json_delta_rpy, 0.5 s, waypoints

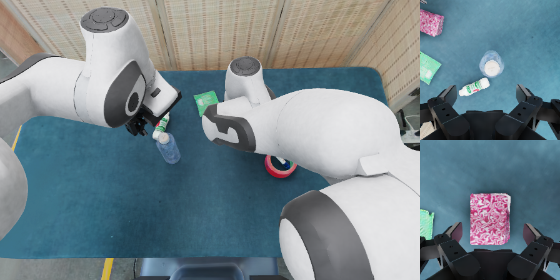R 582 -111 55, 0 -1 -100, -87 -50 0, 85. L 517 121 251, 0 0 -100, -78 63 0, 85. Camera 213 -37 843, 38 2 -92, -1 -100 -3

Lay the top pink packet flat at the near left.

{"right": {"position": {"x": 4.0, "y": 0.0, "z": -20.0}, "rotation": {"roll": 0.1, "pitch": -0.2, "yaw": 0.2}}, "left": {"rotation": {"roll": 0.1, "pitch": 0.3, "yaw": 0.2}}}
